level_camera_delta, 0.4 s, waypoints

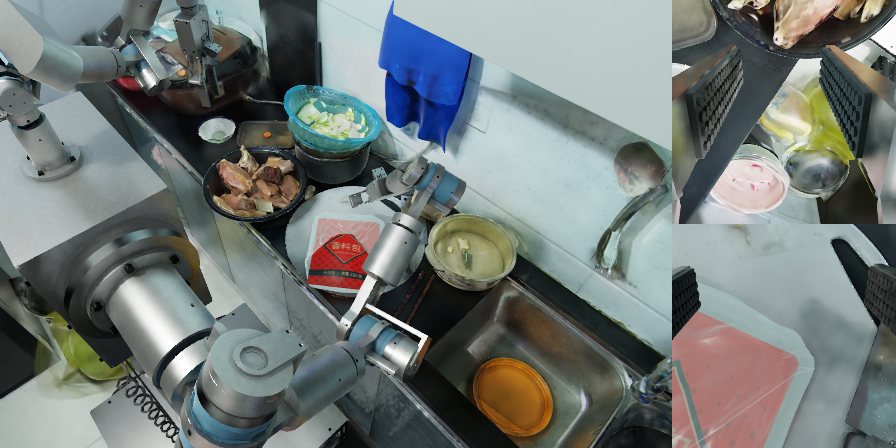R 97 872 807, -15 82 56, 94 -5 33, 84. L -315 682 981, 0 100 0, -26 0 -96, 42. Camera 979, 0 77 64, 100 -1 0

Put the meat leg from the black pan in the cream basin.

R235492574521467515502 L502500499500500500502
